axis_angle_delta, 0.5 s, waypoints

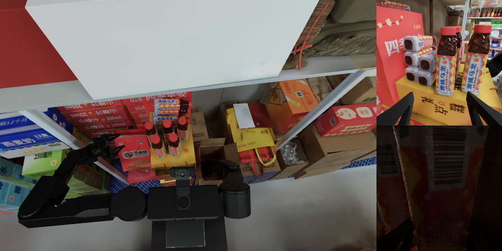R 312 -138 95, -11 23 -97, 1 97 23, 58. L 319 317 730, 42 -91 -1, -91 -42 1, 67. Camera -108 -29 1699, 46 0 -89, -4 -100 -2

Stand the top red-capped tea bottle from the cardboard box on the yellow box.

right position: 0.2 -0.5 7.0; rotation: -0.27 0.39 0.88 0.8; gripper: 1.8
left position: 0.0 0.0 0.0; rotation: 0.46 0.37 -0.80 0.1; gripper: 6.8
